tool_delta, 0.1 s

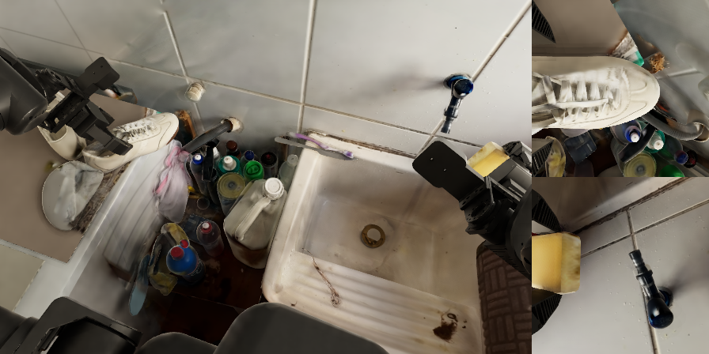R 369 486 266, 44 58 68, 47 -80 37, 56. L -352 697 464, 27 94 21, 62 0 -78, 92. Camera 751, 0 89 45, 100 0 0

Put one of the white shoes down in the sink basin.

R500500500500500500459 L498500510500500500501
